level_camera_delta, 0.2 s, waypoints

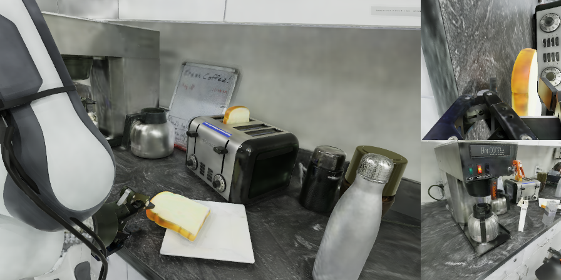R -111 341 408, 38 45 81, 39 -87 31, 53. Camera 382, 4 35 94, 99 -10 0

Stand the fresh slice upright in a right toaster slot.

R514501497500503496499
